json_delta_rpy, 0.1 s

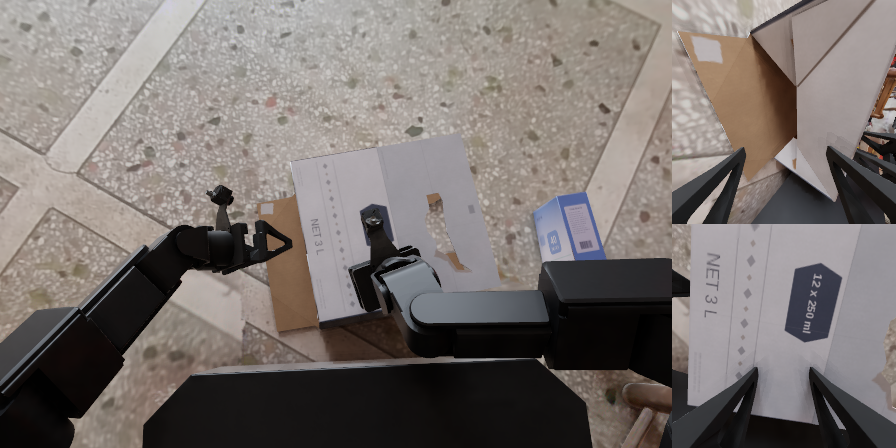R 332 -38 171, 27 9 -96, 30 -95 -1, 57. L 390 140 107, 7 -76 -64, 4 -64 77, 90. Camera 226 64 950, 23 -5 -97, -5 -100 4

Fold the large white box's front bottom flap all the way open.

{"right": {"position": {"x": 0.0, "y": 0.0, "z": -0.3}, "grip": 0.56}, "left": {"position": {"x": -0.2, "y": -3.7, "z": 2.9}, "rotation": {"roll": -3.6, "pitch": -0.2, "yaw": -0.1}, "grip": 0.92}}
